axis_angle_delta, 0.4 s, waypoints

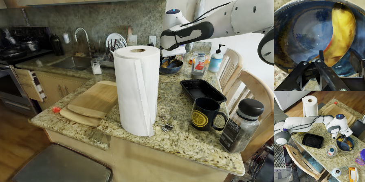R 851 -93 64, 30 -25 -92, 50 86 -7, 50. Camera 248 589 388, 69 -50 -52, -60 -80 -3

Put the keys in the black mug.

position: -0.1 0.0 0.0; rotation: 0.68 0.68 -0.27 0.1; gripper: 5.0
